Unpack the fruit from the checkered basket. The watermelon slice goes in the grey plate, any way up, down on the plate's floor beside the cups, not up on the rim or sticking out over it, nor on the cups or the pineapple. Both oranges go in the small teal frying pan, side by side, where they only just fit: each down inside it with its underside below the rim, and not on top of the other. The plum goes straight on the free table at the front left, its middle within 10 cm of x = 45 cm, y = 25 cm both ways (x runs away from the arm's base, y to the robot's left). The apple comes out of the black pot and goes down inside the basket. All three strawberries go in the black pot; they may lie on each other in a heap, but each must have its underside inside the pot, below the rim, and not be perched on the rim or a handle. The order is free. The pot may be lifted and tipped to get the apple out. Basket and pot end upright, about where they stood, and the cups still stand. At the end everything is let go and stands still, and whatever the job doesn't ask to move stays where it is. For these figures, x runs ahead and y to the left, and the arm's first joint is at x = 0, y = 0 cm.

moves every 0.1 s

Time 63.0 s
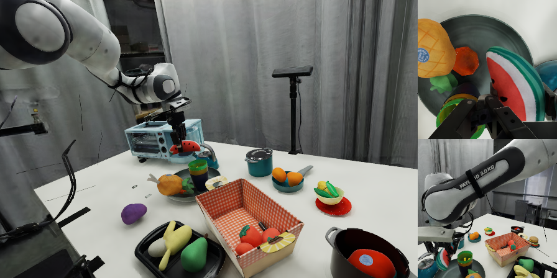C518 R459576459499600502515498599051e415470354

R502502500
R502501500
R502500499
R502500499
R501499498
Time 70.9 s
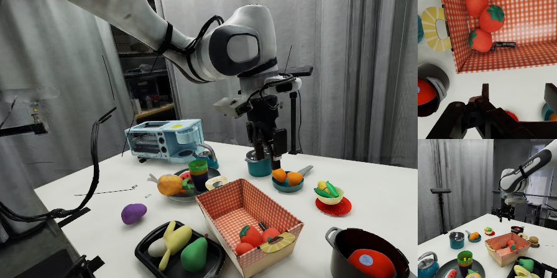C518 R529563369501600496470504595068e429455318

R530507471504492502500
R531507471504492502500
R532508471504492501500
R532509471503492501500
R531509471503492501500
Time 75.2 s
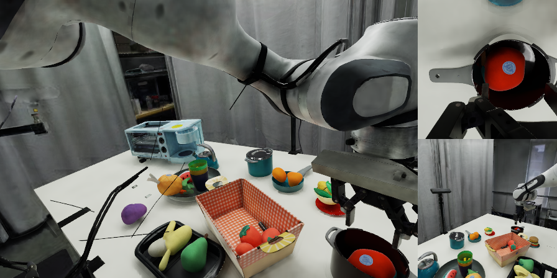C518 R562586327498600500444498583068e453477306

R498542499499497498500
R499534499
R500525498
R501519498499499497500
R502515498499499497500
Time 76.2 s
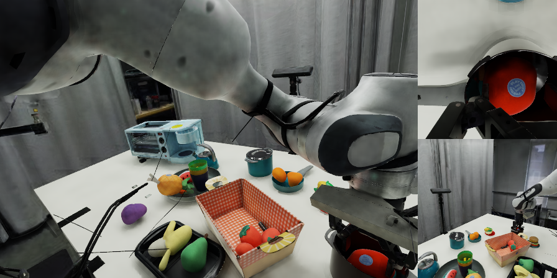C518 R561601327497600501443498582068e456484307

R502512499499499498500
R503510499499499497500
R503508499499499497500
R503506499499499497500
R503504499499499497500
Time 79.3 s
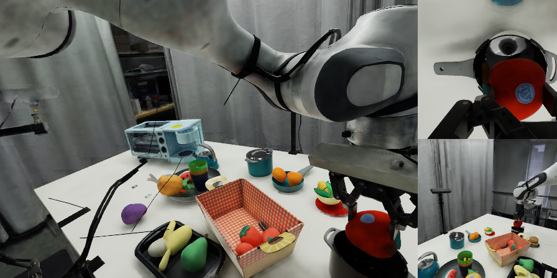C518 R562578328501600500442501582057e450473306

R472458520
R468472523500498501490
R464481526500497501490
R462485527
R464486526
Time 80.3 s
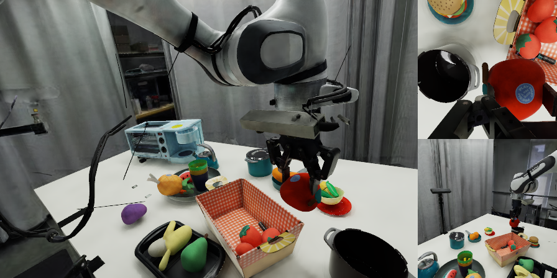C518 R537567348497600500438499578057e434456310

R469492526500498497490
R469492527500498497490
R468493528500498497490
R470493527500498497490
R470494528500498498490
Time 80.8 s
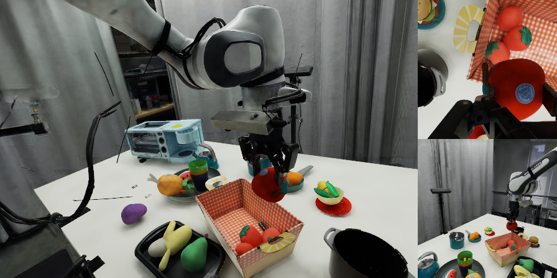C518 R523567359498600499435499576057e426451311

R470495529500498498490
R473495528501498497490
R473497529501498497490
R473497528501498497490
R475497527500498497490
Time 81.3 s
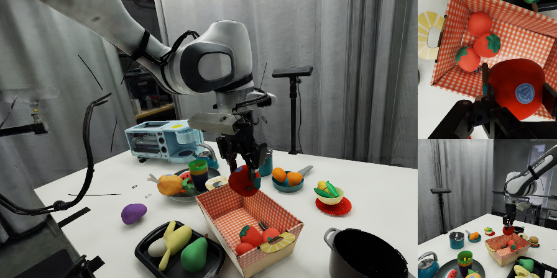C518 R510568369498600499433499574057e421448313

R484496520
R489497517
R493499515
R495500514
R496500514501499498490
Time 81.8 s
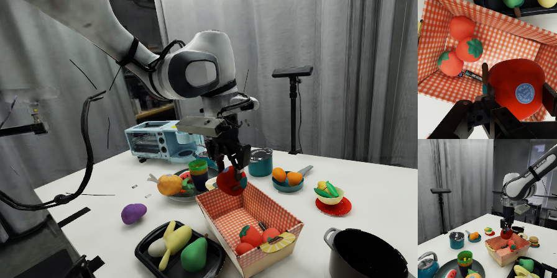C518 R503570375498600498432500574057e418447314

R498499513
R500497512
R501497512
R501496512
R501497512
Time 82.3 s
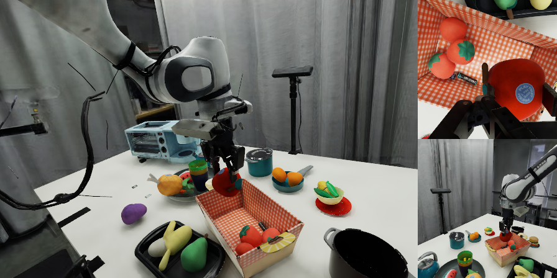C518 R499572377498600498432500573057e418447315

R502496511
R505495509
R507494508
R508493507
R508493507
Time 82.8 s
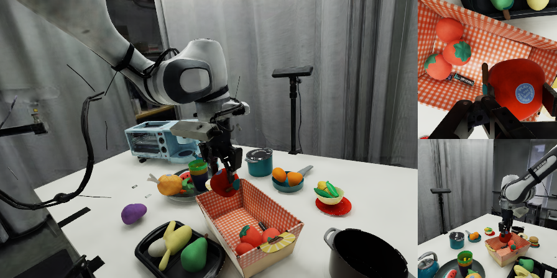C518 R498573378498600498432500573057e418447315

R508493507
R507493506
R506495505
R505496503
R504499502
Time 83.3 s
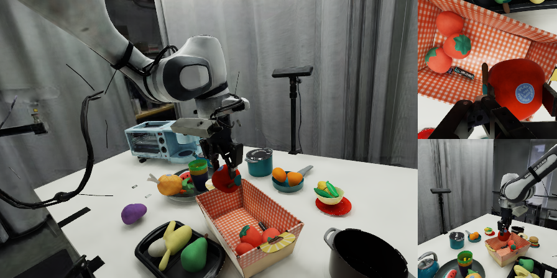C518 R500571379500600500432500573057e417447315

R502500500
R501502499
R501502499
R500502499
R500502500
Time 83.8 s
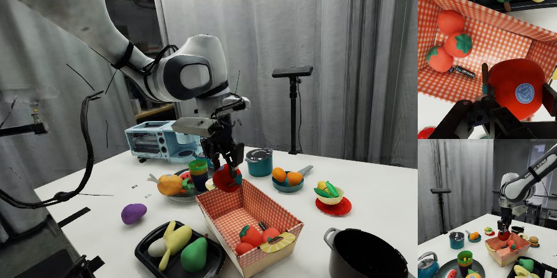C518 R500571379500600500432501573057e417447316

R500502500
hold
hold
hold
hold
hold
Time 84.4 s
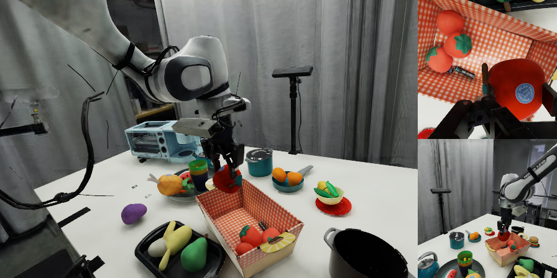C518 R500571379500600499432500573057e418448316

hold
hold
hold
R500513501
R501526501
R501540502
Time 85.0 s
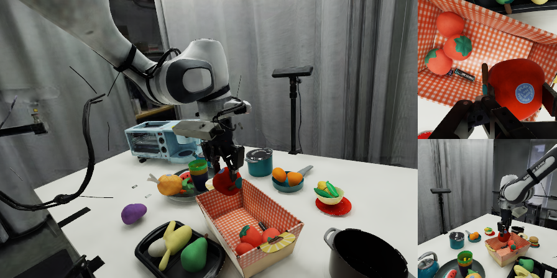C518 R500573379499600498432501573057e419448316

R503549503
R503539504
R502537504
R502531504
R503528504502501498490
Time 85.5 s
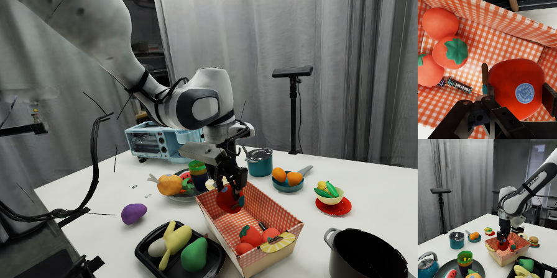C518 R500589379498600498431500573057e427454320

R502523503502501498490
R503520503502501498490
R503517503502501498490
R503514504502501498490
R503512504502501498490
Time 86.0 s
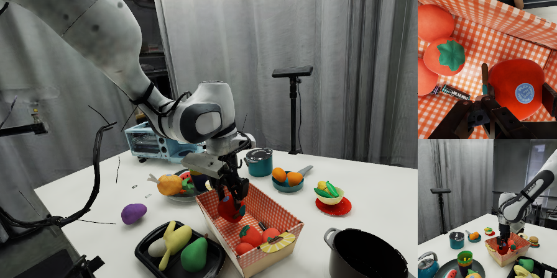C518 R500596379498600498431500572056e430457321

R503509504502501498490
R503508504502501498490
R503508503502501498490
R503507503502501497490
R503506503502501497490
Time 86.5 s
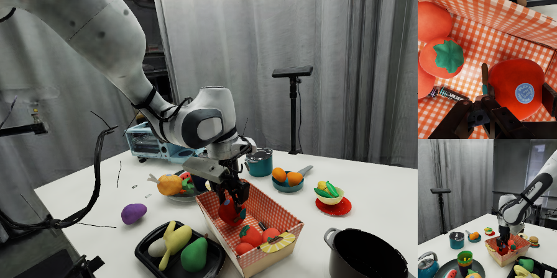C518 R500599379498600498431500572056e432458322

R502505503
R502504503
R502502503
R502501503
R502501503
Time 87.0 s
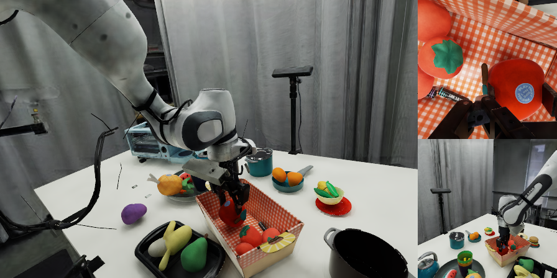C518 R500600379498600498431500572056e432459322

R502500503502501498523
R501500502501501499523
R499500500501500499523
R499500499500500500517
R498500499500500500508
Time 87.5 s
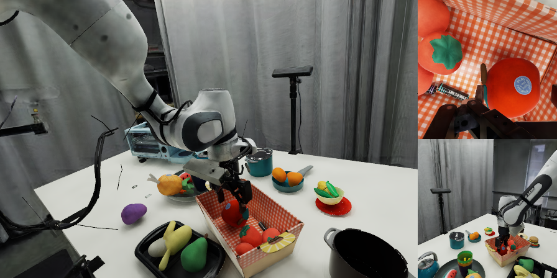C518 R501600380500600500431500573080e432459322

R498500498
R498500499
hold
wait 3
R500487499
R500476499
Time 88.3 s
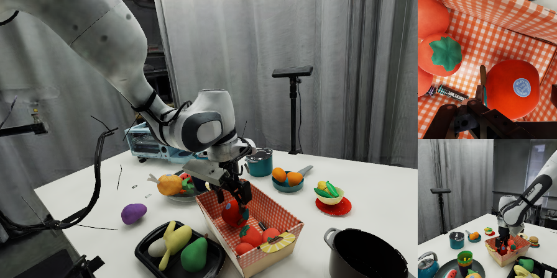C518 R501600380500600500431500573080e431458322

R501459496500505500500
R500445492499510500500
R502442480498515501492
R504444468498518501492
R507459459499519502491
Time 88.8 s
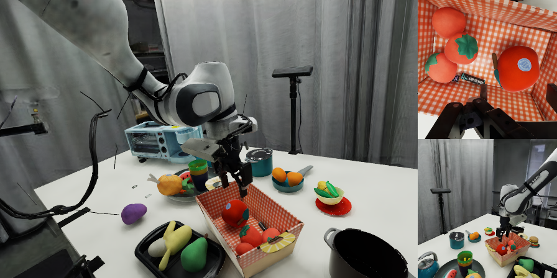C518 R505585378503600498440503580071e425452319

R506474456499517502500
R504486461499515503500
R500494473500510503500
R498500481500509504500
R497504486500508503500
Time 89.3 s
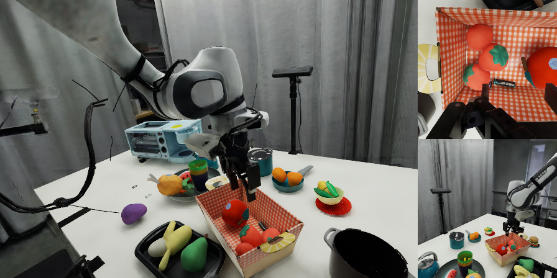C518 R509579364504600496456505589068e421449314

R497505488501507503500
R498506489501506503500
R500506491501505502500
R501506492501505502500
R502506494501505502500
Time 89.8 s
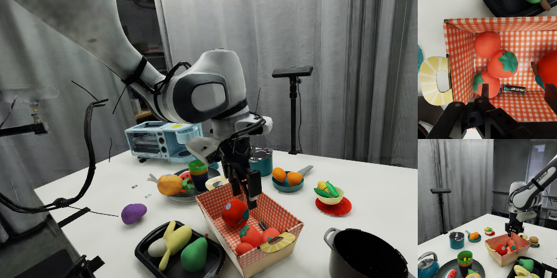C518 R509581359503600494462506592068e422449314

R502507494502505502500
R503507495502504501500
R502506498502503501500
R501504500
R500503502
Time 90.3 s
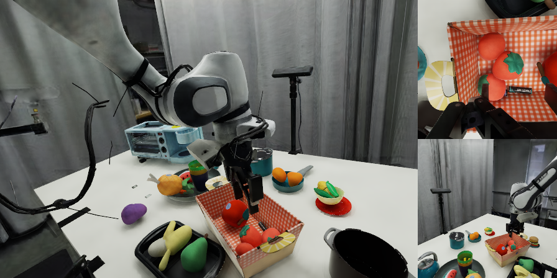C518 R510582357502600494465506593068e422449314

R500502502
R500502502
R500502502
R500502502
R500501502
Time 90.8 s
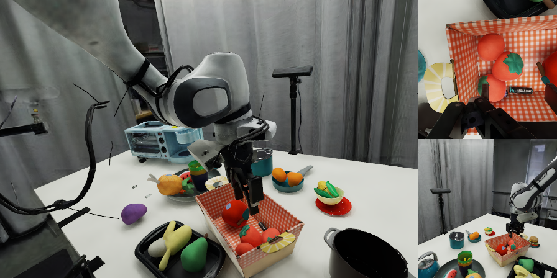C518 R510582357502600495466505594068e422449314

R500501502
R501500502
R501499502
hold
hold
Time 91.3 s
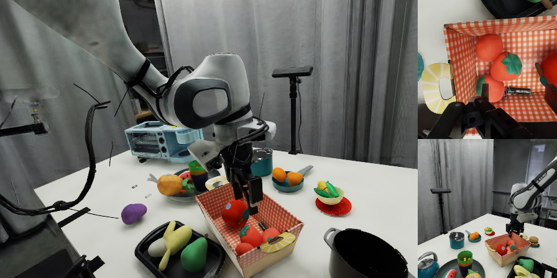C518 R510583358501600496466504594068e423450313

hold
hold
hold
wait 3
R500510499
R500519499499499500500
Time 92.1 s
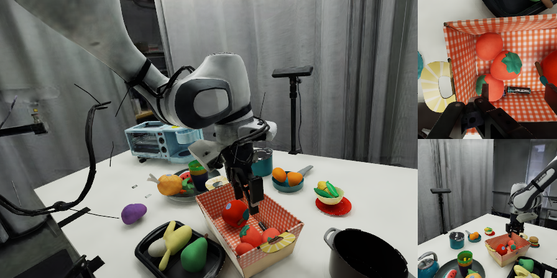C518 R510583358501600496465504594068e424450314

R500530499499498500500
R501538498499497499500
R502542497498497499500
R503540496498498499500
R505534495498498498500
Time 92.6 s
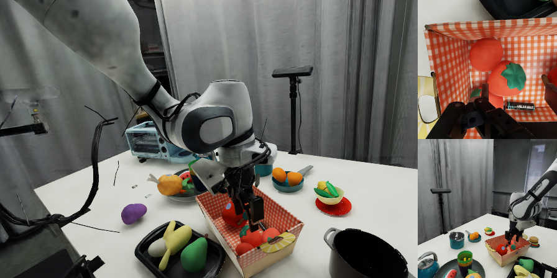C518 R509597358499600497464503593068e430455316

R506524495498499498500
R507518495498499497500
R506514496498499497500
R506512496498499497500
R505511496498500498500
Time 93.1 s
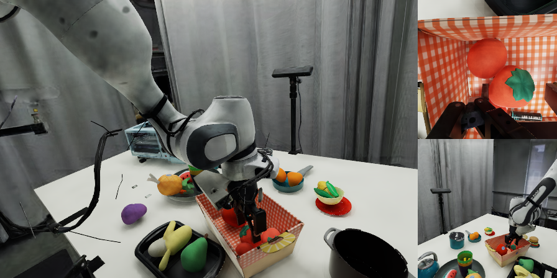C518 R509604358500600497463503593068e434459317

R504508496498500498500
R505508496498500498500
R504508496498500497500
R504507496498500497500
R504506496497500497500
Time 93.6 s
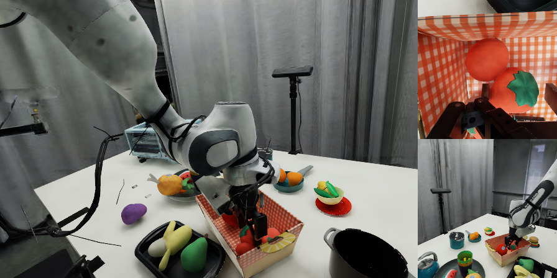C518 R509607358499600497463503593068e436460318

R503505496497500498500
R504503496497500497500
R504502497498500497500
R503501497498500497500
R503500497498500498500
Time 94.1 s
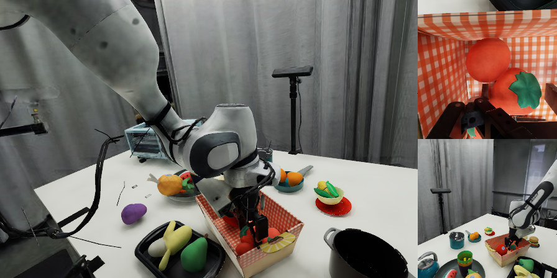C518 R510608358500600497463503593068e436461318

R502500496497500498500
R502500496497500498500
R502500497498501498460
R501499499499501498460
R500499500499501499460
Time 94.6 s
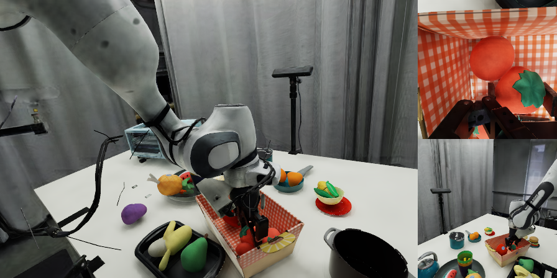C518 R510607357501600495463505593051e436461318

R499500500499500500460
R499500499500500500460
R499499499500500500460
R499499499500500500460
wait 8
R497481499
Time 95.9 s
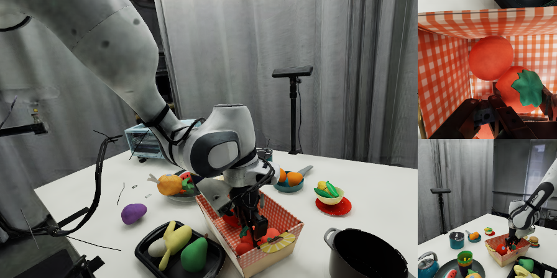C518 R510608357502600495463506593045e436461319

R496463498
R495443497500501501490
R493428495500502503490
R502425489500503505490
R511428484501504506490
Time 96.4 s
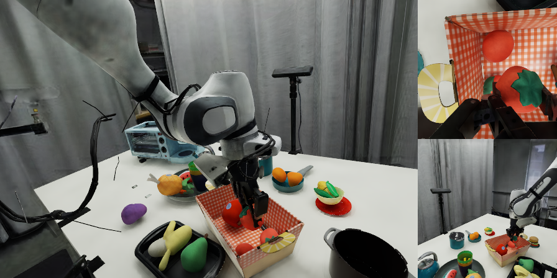C518 R513588355502600493466507594045e428453315

R521444481502503507490
R528459482503503507490
R531472485503502507490
R535481487503502507490
R538486489503501508490
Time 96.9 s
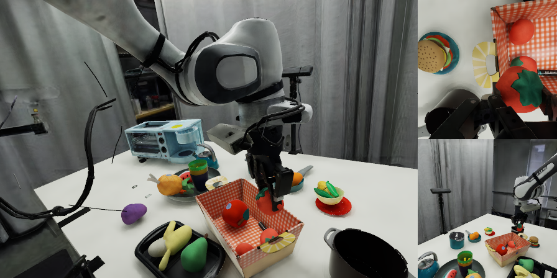C518 R523572344498600492471507596045e425450310

R541490490503501508490
R544494489503501507490
R546497489504501507490
R546499489504502507490
R547501489504502507490
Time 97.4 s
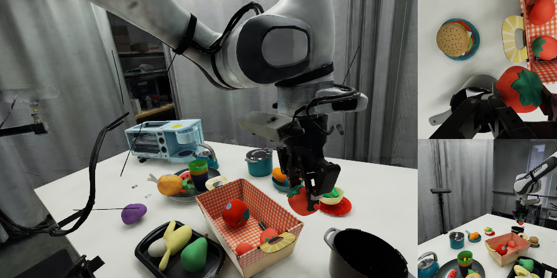C518 R537568335494599492475506597045e434456309

R547503489504501507490
R545504491504501507490
R536505497505500506490
R531509500505500506490
R526511502505499505490
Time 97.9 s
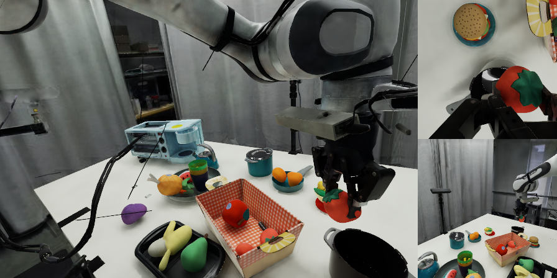C518 R549568328490599492479505598045e443465308

R522511503505499505490
R519510503505499505490
R516509504505499505490
R515507504505499504490
R513507505505499504490
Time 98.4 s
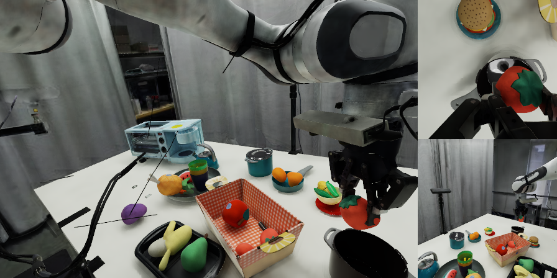C518 R555570326488599492480505598045e449472308

R512506505505499504490
R511506505505498504490
R509506505505498504490
R507506506505498503490
R504505507505498503490
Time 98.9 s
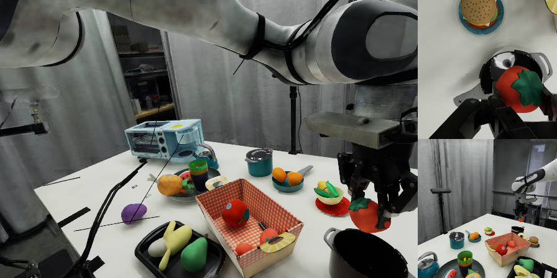C518 R559572325487599492481505598045e452476308

R502504508505498503490
R501503508505498503490
R500502508505498503490
R500503508505498503490
R501503506504498503490
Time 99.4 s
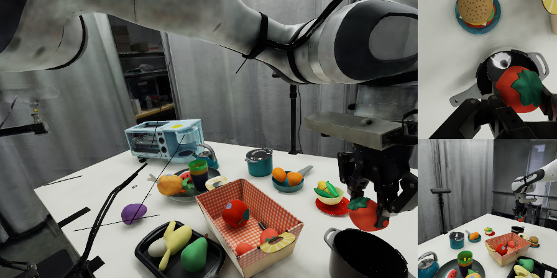C518 R559572326485599495480502598045e453478308

R501503503503499502490
R501502502
hold
hold
R499498501
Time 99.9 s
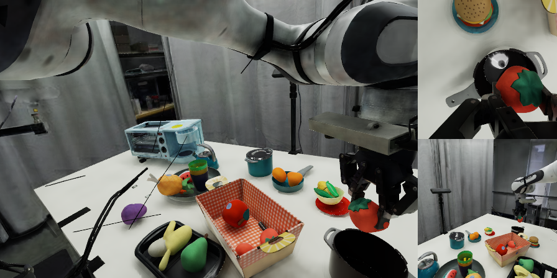C518 R559573326484599497479500598045e454480307

R499498501
R499499501
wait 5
R496514498
R494529496
R494529497
R497539497
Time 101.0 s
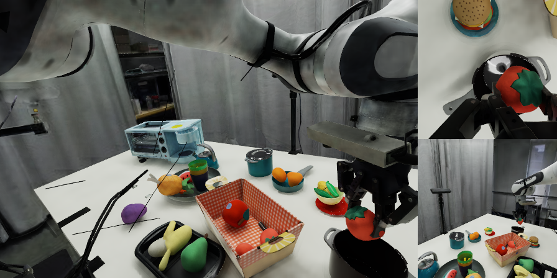C518 R557578326482598497480499598045e454481307

R498543498
R500536499
R501537499
R502534499
R503532499
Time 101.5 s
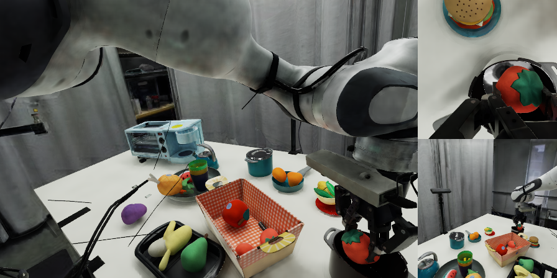C518 R556591326482598497480499598045e456485307

R503529499
R503525499
R503521499
R503517499499499497490
R504514499499499497490
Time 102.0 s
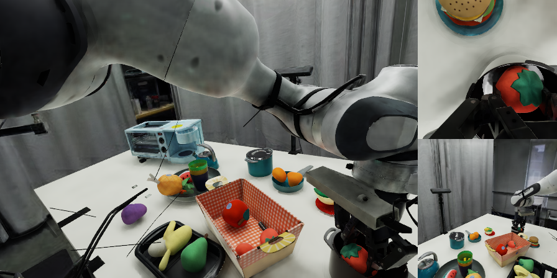C518 R556599326482598498480499598045e458488307

R504511499
R503511499
R503511499
R503511499
R503510499
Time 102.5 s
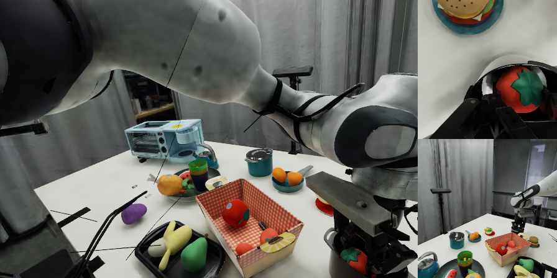C518 R556601326482598498480499598045e458489307

R504509498
R504507498
R504505498
R504504498
R504504498
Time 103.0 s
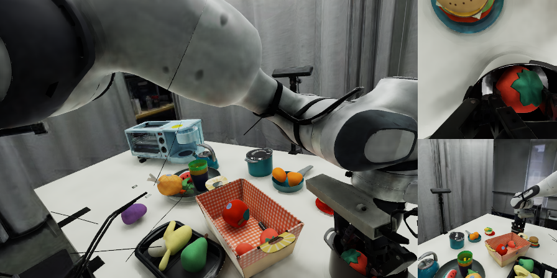C518 R557603326483599498480499598045e459490307

R503503498499499498514
R501502498499500499514
R500501499499500499514
R499500499499500500508
hold
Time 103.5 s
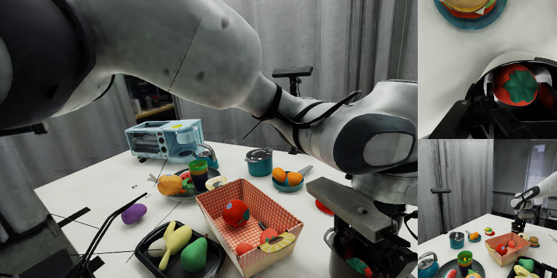C518 R557604325484599497479500598059e459490307

hold
hold
hold
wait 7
R502483501
R504467501
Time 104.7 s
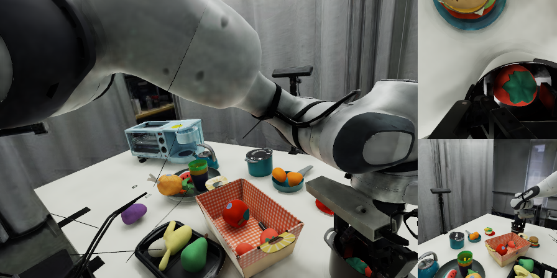C518 R557603326484599496479500598059e458489308

R507447501
R510433502
R500432508498498498500
R488437514496497496500
R472457519494496495500
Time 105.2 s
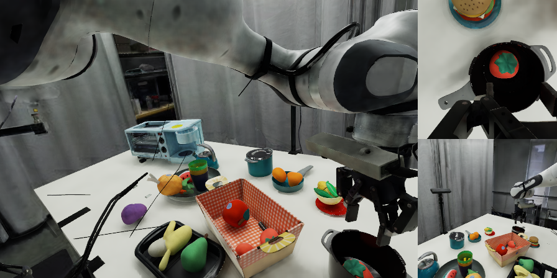C518 R559580328487599494478503597059e454480308

R458475521493495495500
R452488520494495495500
R450496517494495494500
R450499514495496494500
R451499513495496494500
